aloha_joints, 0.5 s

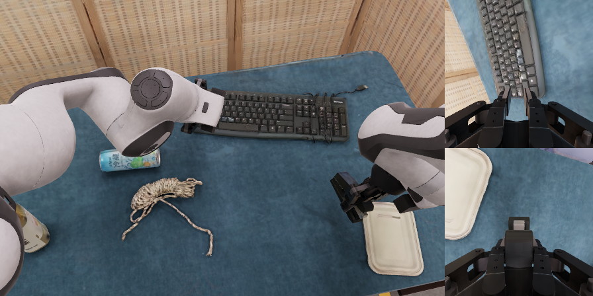R joints 0 -3 -26 -151 24 136 85, 368 -369 118, -1 34 -94, -9 94 34, 27. L joints 9 43 -35 -103 56 167 13, 679 -89 133, 46 -30 -84, -71 44 -55, 19. Camera 115 -21 879, 51 -11 -86, -21 -98 0
[0.150, 0.742, -0.607, -1.793, 0.981, 2.909, 0.226, 0.23, -0.002, -0.048, -0.457, -2.630, 0.423, 2.379, 1.477, 0.32]

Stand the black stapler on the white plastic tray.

[0.006, 0.947, -0.452, -1.442, 0.940, 2.801, 0.116, 0.12, -0.187, -0.138, -0.418, -2.834, -0.060, 2.692, 2.078, 0.19]
